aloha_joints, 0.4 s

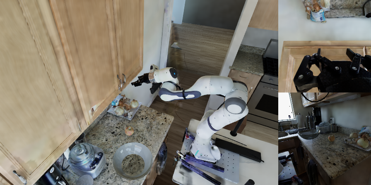R joints -11 -30 10 -138 -10 168 16, 584 0 525, 85 -12 -52, 13 99 -2, 87. Camera 114 932 1273, 33 -70 -64, -91 -42 0
[-0.193, -0.529, 0.171, -2.409, -0.172, 2.926, 0.276, 0.99]

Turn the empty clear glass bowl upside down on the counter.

[-0.139, -0.552, 0.391, -2.315, -0.143, 2.539, 0.405, 0.99]
